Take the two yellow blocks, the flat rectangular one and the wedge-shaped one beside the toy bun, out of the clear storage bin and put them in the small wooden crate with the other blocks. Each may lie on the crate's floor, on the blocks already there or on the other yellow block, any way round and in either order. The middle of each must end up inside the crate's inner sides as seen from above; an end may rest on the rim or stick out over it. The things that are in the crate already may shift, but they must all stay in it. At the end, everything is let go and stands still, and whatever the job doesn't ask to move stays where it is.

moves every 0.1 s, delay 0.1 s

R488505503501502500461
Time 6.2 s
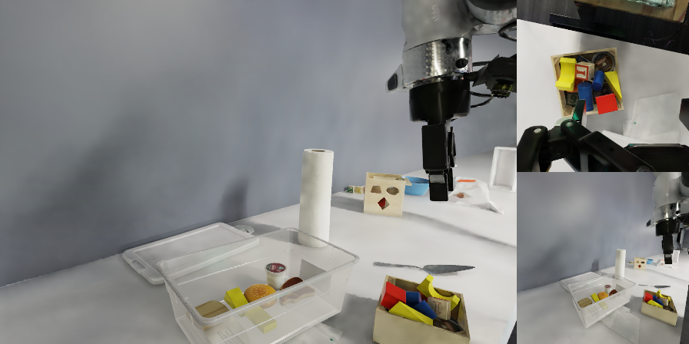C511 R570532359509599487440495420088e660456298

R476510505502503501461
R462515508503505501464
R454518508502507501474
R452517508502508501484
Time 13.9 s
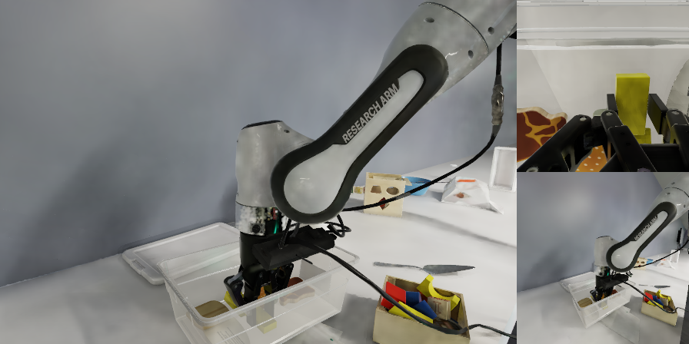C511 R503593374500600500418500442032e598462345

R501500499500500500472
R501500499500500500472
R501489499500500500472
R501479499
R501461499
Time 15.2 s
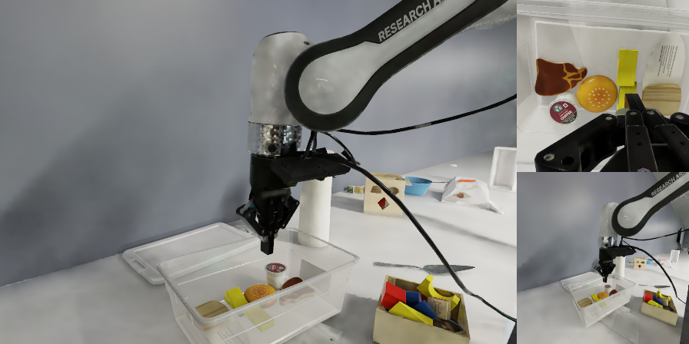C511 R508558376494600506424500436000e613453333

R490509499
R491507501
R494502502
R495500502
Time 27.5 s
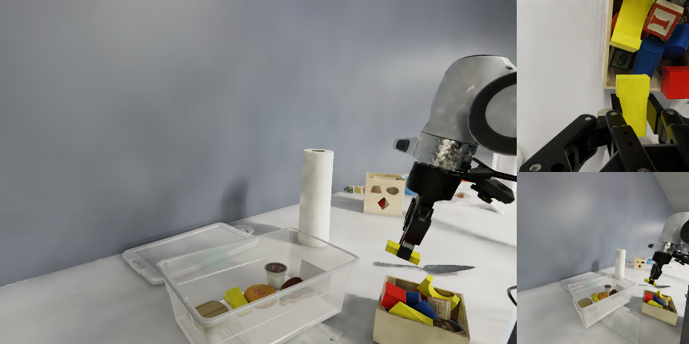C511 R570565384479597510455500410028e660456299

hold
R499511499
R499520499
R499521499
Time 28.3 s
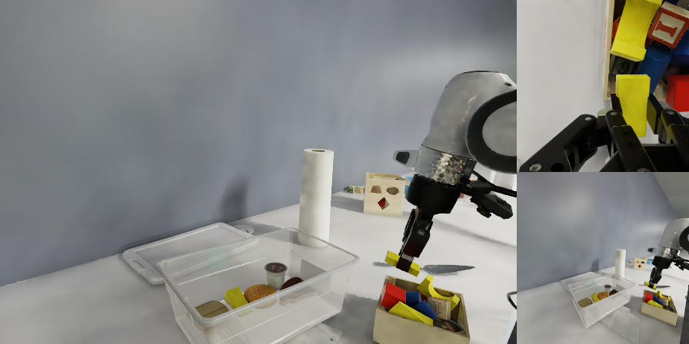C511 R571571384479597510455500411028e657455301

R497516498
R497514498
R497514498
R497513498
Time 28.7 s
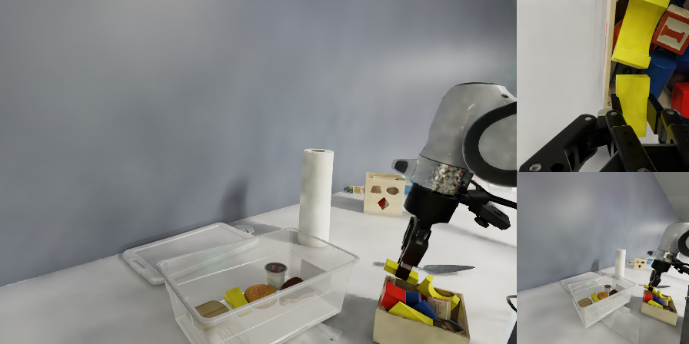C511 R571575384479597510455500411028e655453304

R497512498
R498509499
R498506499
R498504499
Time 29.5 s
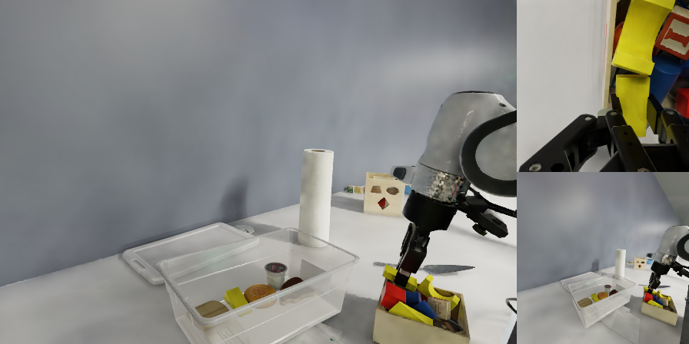C511 R570578383480597510455500411028e653452307

hold
hold
hold
hold
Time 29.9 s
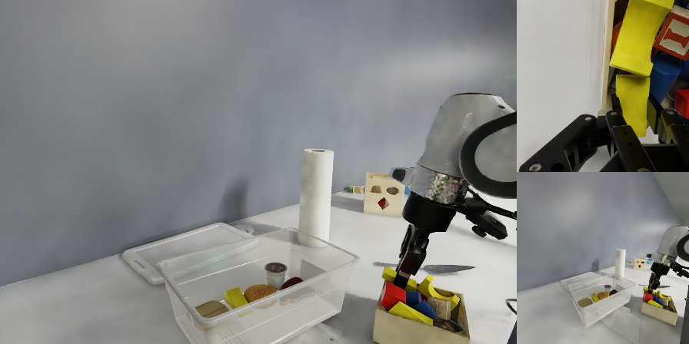C511 R570579383479597510455499411028e652452308

hold
R500499500500500500514
R500499500500500500514
R500498500500500500514
R500498500500500500507
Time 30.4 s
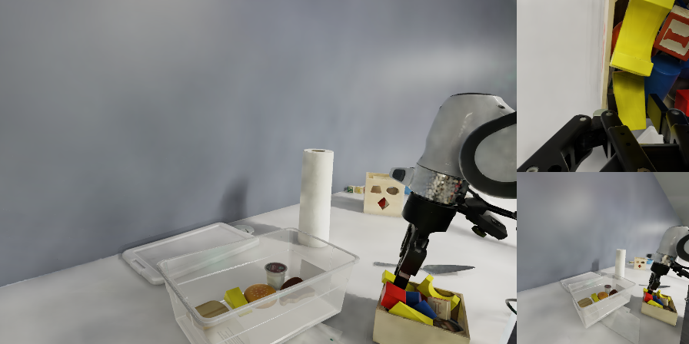C511 R570579383479597510455499411043e652452308

R500498500
R500497500
R500489500
R500482500
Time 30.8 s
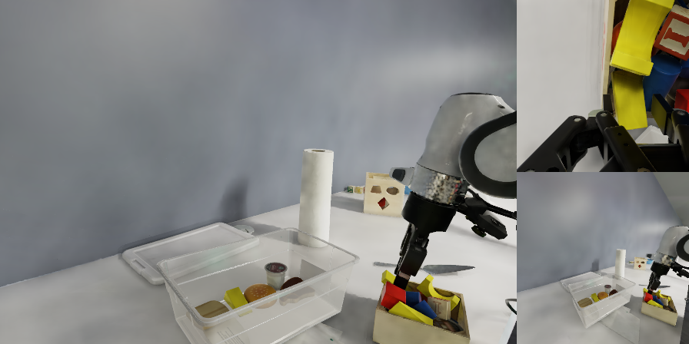C511 R570578383479597510455499411043e653452307

R500468499
R501456498
R490447499
R480441499501502499500
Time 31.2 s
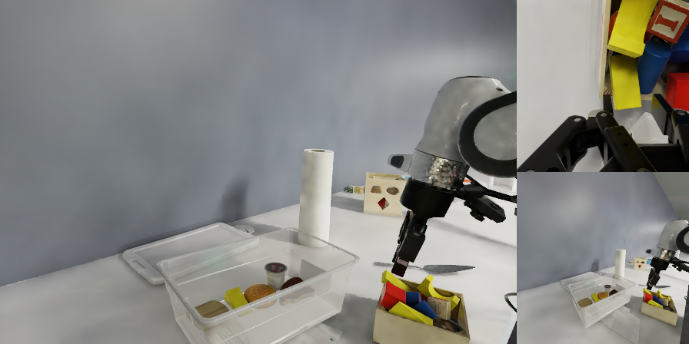C511 R568568384478597509456498410043e656454304

R468455498501507498500
R459472497500511497500
R456488496498514496500
R453499497497516495500
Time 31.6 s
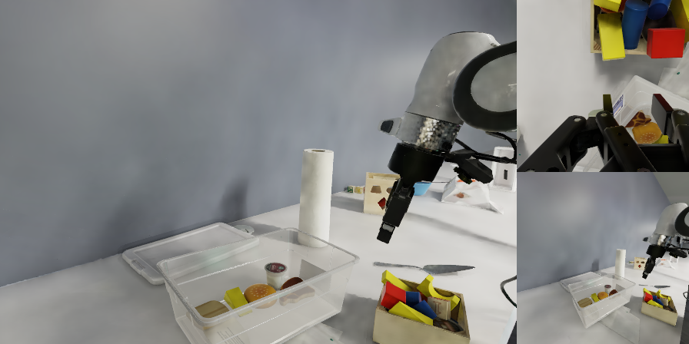C511 R559556384477597512453500412043e657455301

R451505499496517495500
R449507501496517495500
R448507504497517495500
R448507506497517496500
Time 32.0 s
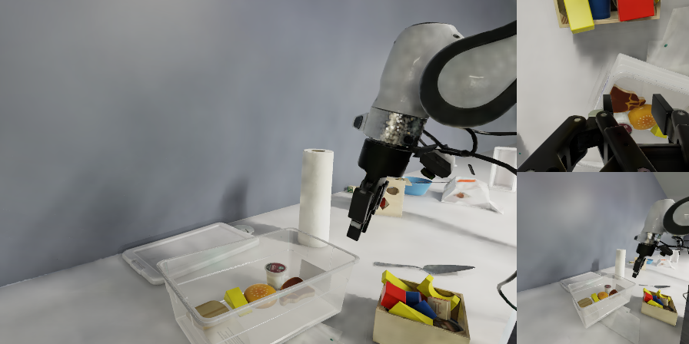C511 R543555382481597512440498420043e646451308

R449507507498517496500
R450507507499517495500
R450506507499517495500
R450506506499517495500
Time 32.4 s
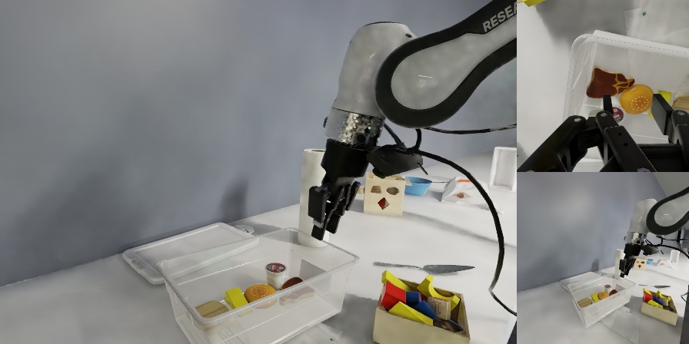C511 R528555382483598513429497430043e634449316

R450506506499515495500
R450506506499513495500
R450506506499511496500
R451511507500508496500
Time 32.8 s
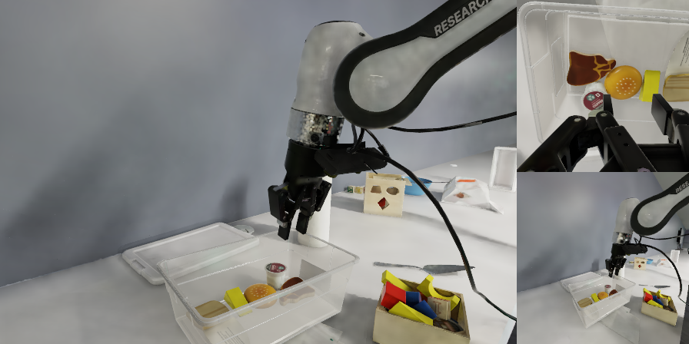C511 R514555383486598513421497438043e623450325

R451515508500506497500
R452519507500505497500
R457528507500504497500
R463536507500503497500
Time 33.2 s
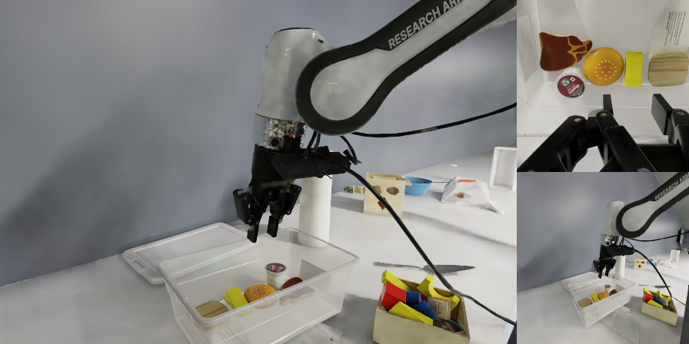C511 R500559384487598514420498440043e613453334

R468539506500503497500
R475531505500503498500
R481528505501503499500
R486525505501503500500
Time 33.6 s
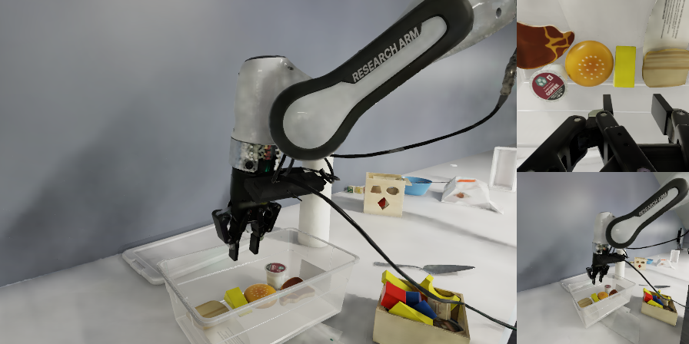C511 R494569385489599512420499440043e605458342

R490523505502503500500
R492521505502503500500
R494518504502503500500
R494515504502502500500
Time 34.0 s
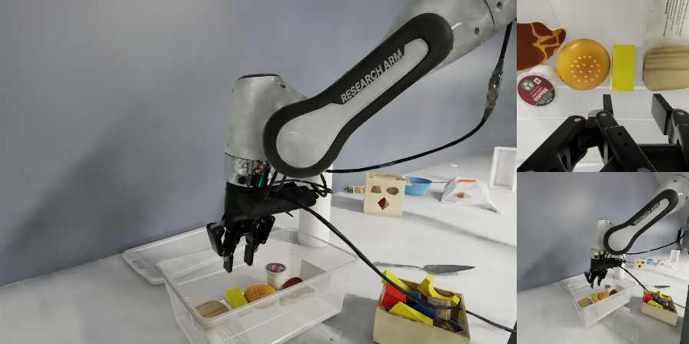C511 R492575386489599512420498441043e601460345

R495513504502502500500
R495512504502502500500
R495512503502503499500
R495512503503503499500
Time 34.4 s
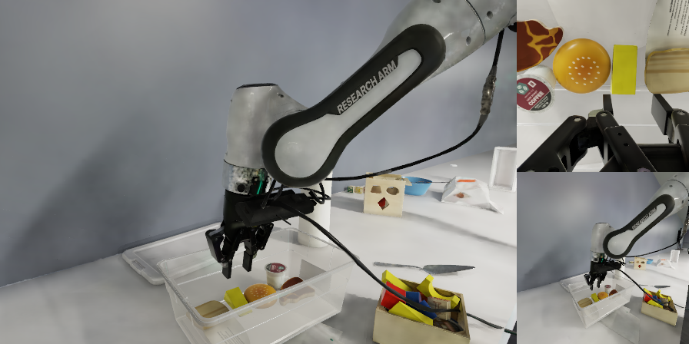C511 R492578387489599511420498440043e600461347

R495510502503503500500
R496507502502503500500
R497505502502502500500
R497503502502502500500
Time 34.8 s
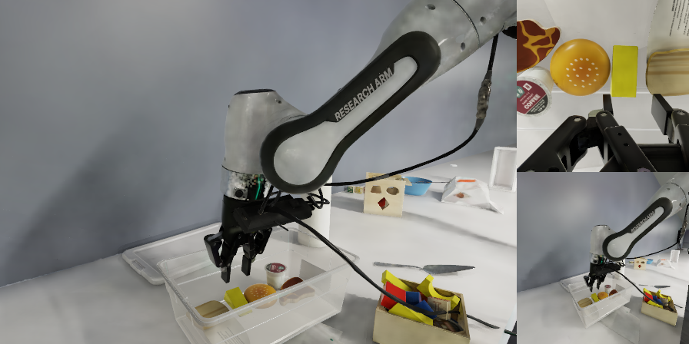C511 R491579387490599512419499441043e599462347

R497503502502502500500
R498503502502502500500
R498503501
R498502500
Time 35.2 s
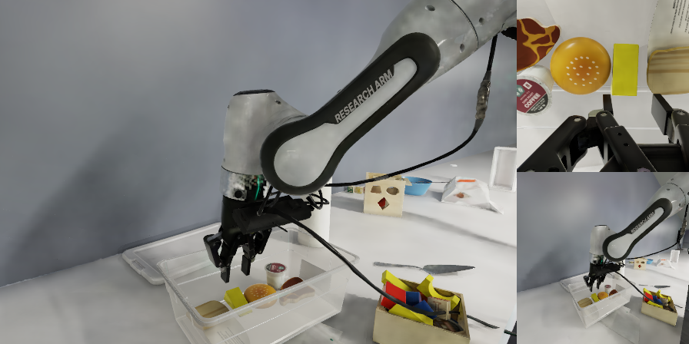C511 R491580387490599513419499442043e599462348

hold
hold
hold
hold
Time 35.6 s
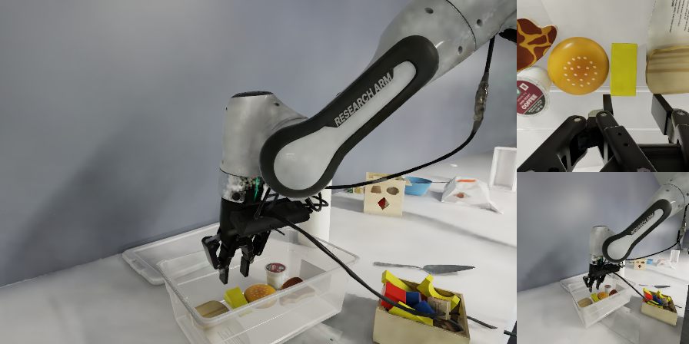C511 R490580387490599514418500442043e598463348

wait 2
R501508502500501500500
R500515503
R500516502
R499518501500501500500
R499516501
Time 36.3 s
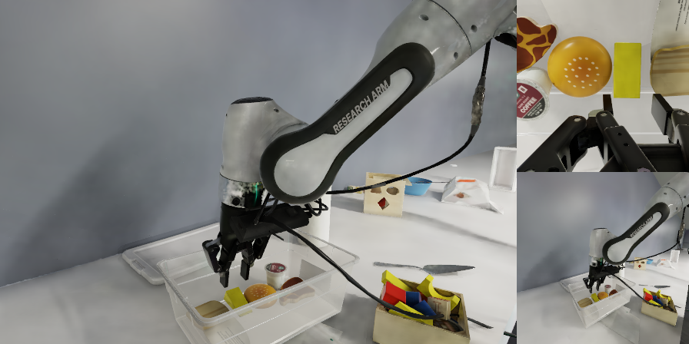C511 R490584388490599514418500443043e597464349

R499514501
R498512501
R498510501
R498509501
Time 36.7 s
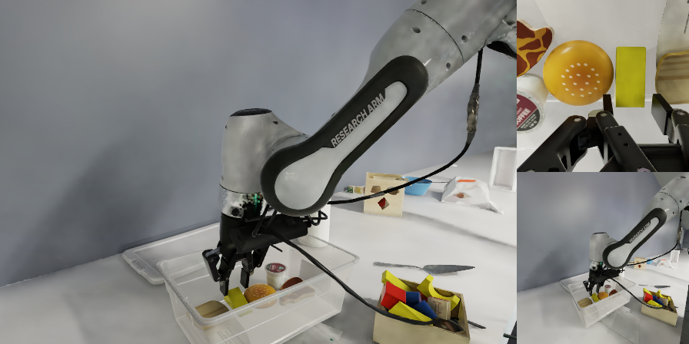C511 R490588389490598514418500443043e595465350

R498509501
R498507501
R498505501
R498503501
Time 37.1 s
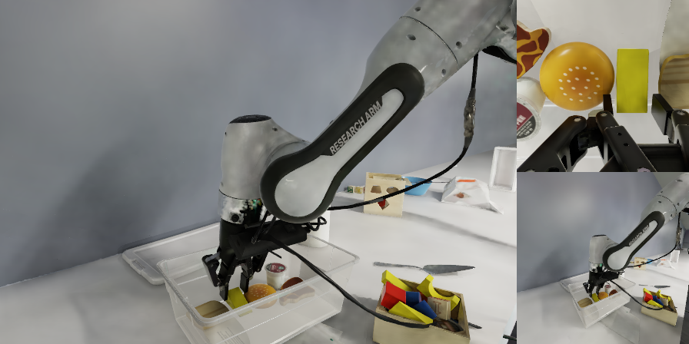C511 R490590389490599514418500443043e594466351

hold
hold
hold
hold
R500500500500501500460
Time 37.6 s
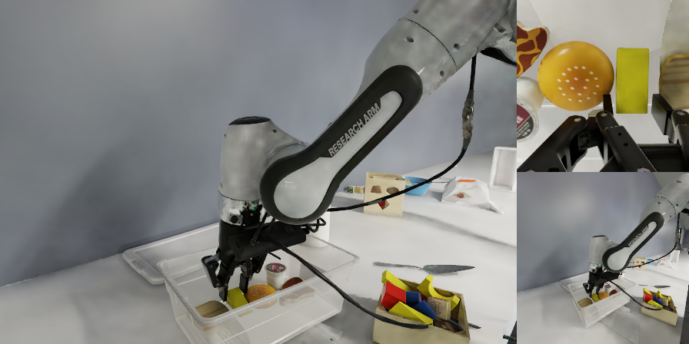C511 R490591389490598514418500443043e594467351

R500500500500501500460
R500500500500500500461
R500500500500500500471
R500500500500500500472
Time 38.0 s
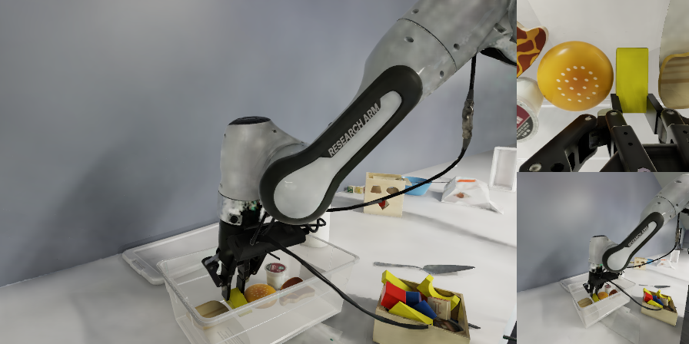C511 R490591389490598514417500444028e594467351

R500500500500500500472
R501489498
R502479497
R505461494
R509445490
R516429485
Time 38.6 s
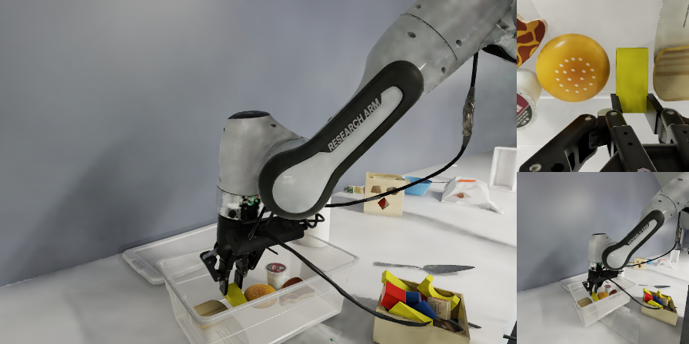C511 R488585390489598516417499445028e596465349

R522420481
R536423477497494497490
R549429474496490495490
R559450474495487495490
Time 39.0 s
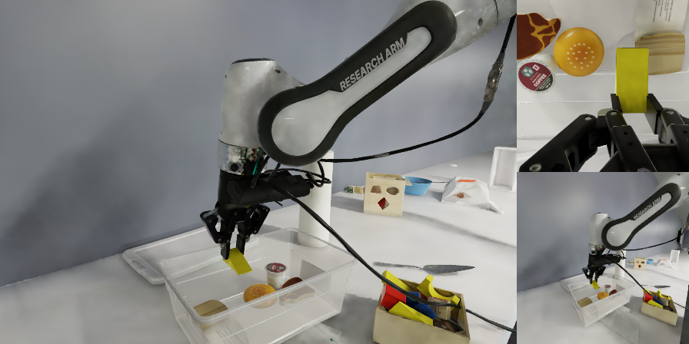C511 R492562386489598515418500443028e605458341

R564468474495486495490
R565482475495485495490
R552492479496488495490
R551496480496488496490
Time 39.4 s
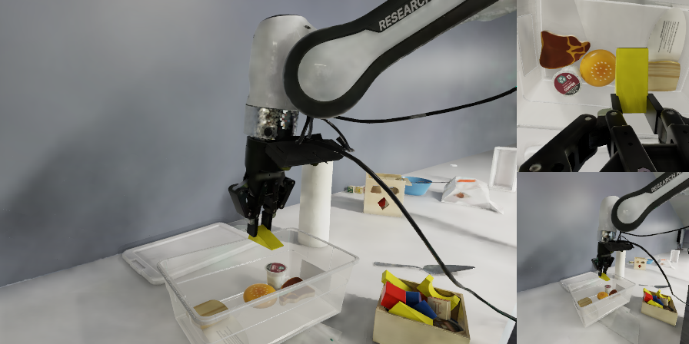C511 R505553381492599511425501434028e616452331

R553499480496488496490
R558499479495487496490
R549498483496490497490
R551497482496489497490
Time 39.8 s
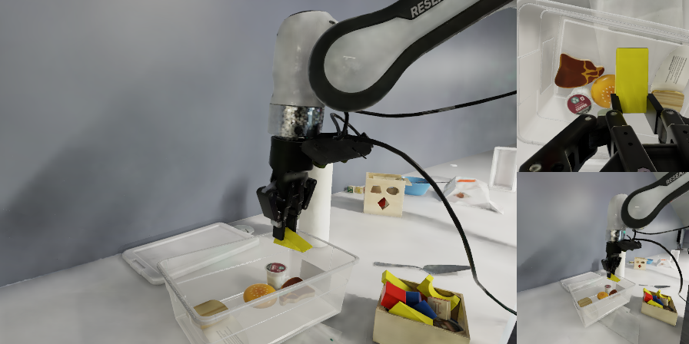C511 R516553377494600507432501427028e623450325

R553497481496488497490
R558498478495486497490
R547498481496489498490
R548498479496489498490
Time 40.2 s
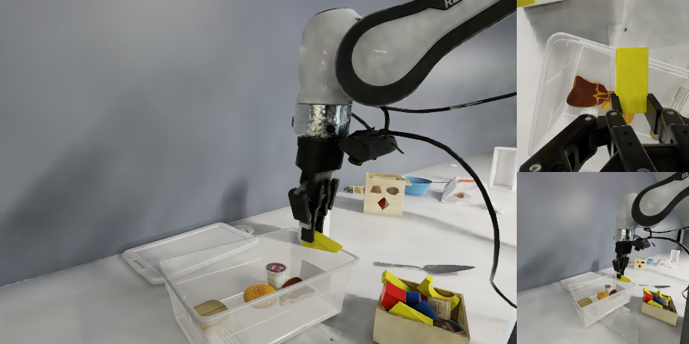C511 R528553375497600504439502420028e630449319

R550498477496488498490
R555499476495487497490
R545499479496490498490
R546498479497493500490
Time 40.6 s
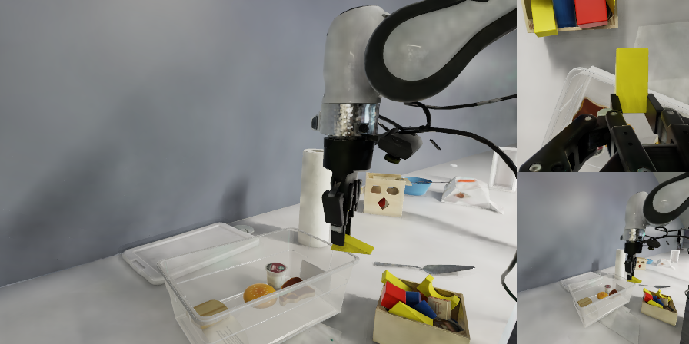C511 R540553371501600502447502415028e638450312

R548499478497496501490
R554499476497497501490
R545499479498497501490
R545501478498497502490
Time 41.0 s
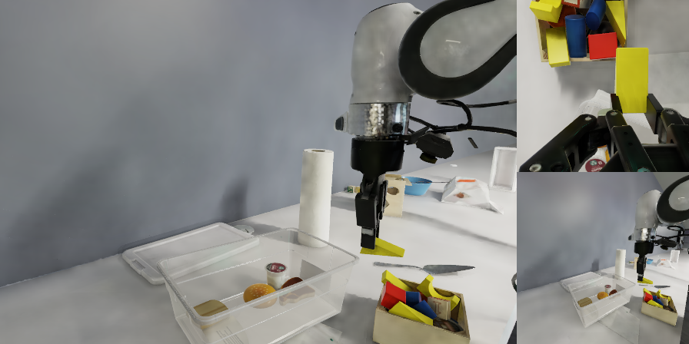C511 R550553368502600501448502414028e645451307

R547503477498497502490
R549505477498497502490
R543505480498498502490
R535510482498498502490
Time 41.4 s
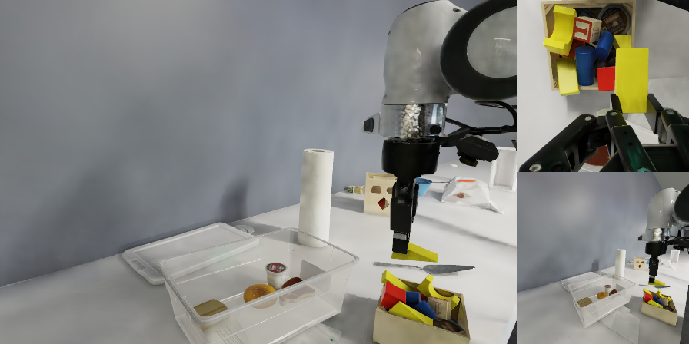C511 R562553364502600502449502414028e656455299

R528514483498498502490
R524516485498497502490
R520516487498497502490
R516514489498497503490
